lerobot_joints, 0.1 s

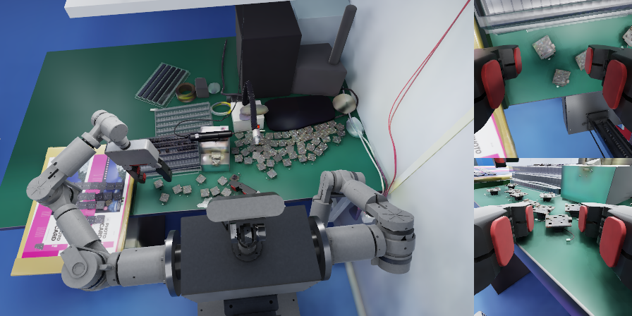R joints -45 94 99 83 -44 -97 -33, 383 51 23, 69 68 -24, 70 -71 -1, 82. L joints -6 54 -2 -80 -99 91 -38, 462 367 93, -1 -14 -99, -16 -98 14, 106. Camera -160 24 1284, 50 -3 -87, -10 -99 -2
{"right_j1.pos": -45.0, "right_j2.pos": 93.8, "right_j3.pos": 98.9, "right_j4.pos": 83.0, "right_j5.pos": -43.6, "right_j6.pos": -97.5, "right_j7.pos": -33.5, "right_grip.pos": 77, "left_j1.pos": -5.9, "left_j2.pos": 53.7, "left_j3.pos": -2.3, "left_j4.pos": -80.0, "left_j5.pos": -99.4, "left_j6.pos": 91.3, "left_j7.pos": -38.3, "left_grip.pos": 100}

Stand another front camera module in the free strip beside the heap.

{"right_j1.pos": -45.0, "right_j2.pos": 93.8, "right_j3.pos": 98.9, "right_j4.pos": 83.0, "right_j5.pos": -43.6, "right_j6.pos": -97.5, "right_j7.pos": -33.5, "right_grip.pos": 72, "left_j1.pos": -5.6, "left_j2.pos": 53.8, "left_j3.pos": -2.1, "left_j4.pos": -79.5, "left_j5.pos": -99.5, "left_j6.pos": 91.2, "left_j7.pos": -38.2, "left_grip.pos": 100}
